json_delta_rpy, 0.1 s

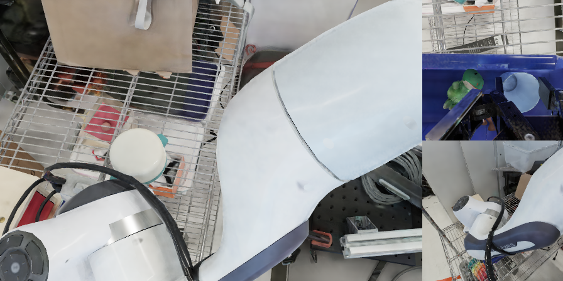R 651 245 74, -2 -25 -97, -100 3 1, 48. Camera 462 336 772, 10 -44 -89, -98 -22 0

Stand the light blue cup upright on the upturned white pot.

{"arm": {"position": {"x": -0.9, "y": -0.5, "z": 1.7}, "grip": 0.08}}
